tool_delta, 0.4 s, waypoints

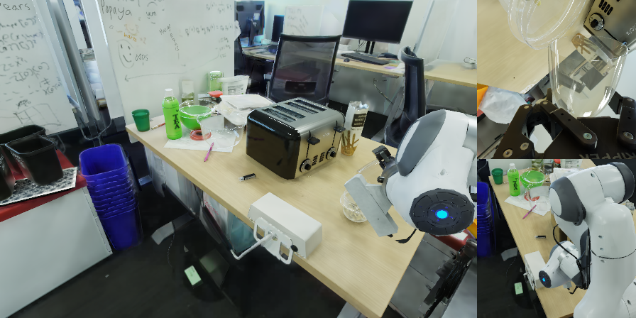R 395 361 530, 37 38 85, -55 -65 53, 77. Camera 512, 1 54 84, 100 -1 0

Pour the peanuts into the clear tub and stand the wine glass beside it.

R499498500500500501460
